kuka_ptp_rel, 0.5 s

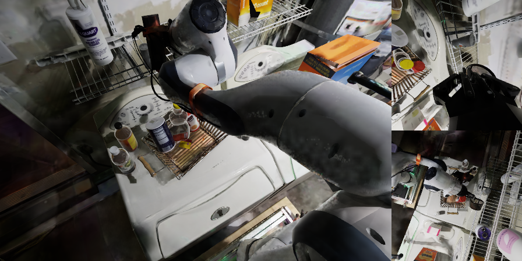R joints 2 -9 -4 -117 -10 155 109, 682 -36 418, 74 -8 -67, 65 -20 74, 7. Camera 123 195 825, 47 -27 -84, -50 -87 0

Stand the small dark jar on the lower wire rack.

PTP_REL {A1 -4.24, A2 16.29, A3 2.69, A4 14.58, A5 48.50, A6 3.67, A7 -6.28}
GRIP(0.0)
